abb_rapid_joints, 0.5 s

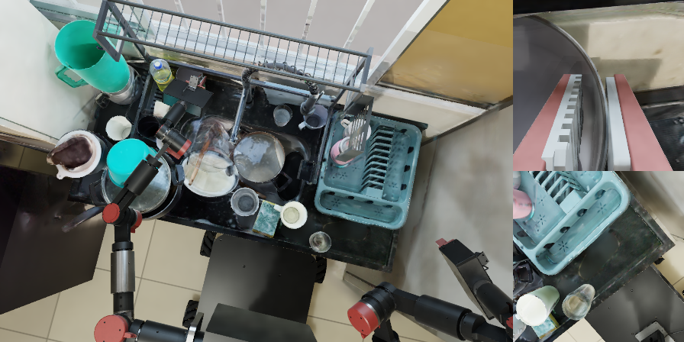R joints 22 120 -51 91 83 143 -21, 379 -381 493, 31 -1 -95, -66 -72 -21, 70. L joints 14 70 -21 -47 -50 40 -25, 781 379 155, 80 -12 -58, -15 -99 1, 9. Camera 365 88 1422, 12 3 -99, 22 -97 0
T_ROB_R: MoveAbsJ [21.9,120.4,-51.4,90.5,83.5,142.5,-20.8], vmax, fine, tool0;
T_ROB_R: g_MoveTo 70.0;
T_ROB_L: MoveAbsJ [14.0,69.8,-20.5,-47.0,-50.5,40.5,-24.5], vmax, fine, tool0;
T_ROB_L: g_MoveTo 8.6;

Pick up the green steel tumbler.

T_ROB_R: MoveAbsJ [22.1,120.0,-51.3,90.2,83.7,142.5,-20.8], vmax, fine, tool0;
T_ROB_L: MoveAbsJ [16.8,65.2,-21.7,-59.3,-44.0,45.0,-32.4], vmax, fine, tool0;
T_ROB_L: g_MoveTo 0.0;
